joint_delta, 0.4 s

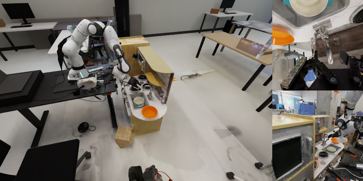R joints -10 47 -17 -111 156 147 -144, 606 -307 170, 75 -20 -62, 35 93 13, 62. Camera 339 -1246 999, 17 72 -67, 97 -23 0

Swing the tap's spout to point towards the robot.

R504496496491491487496501
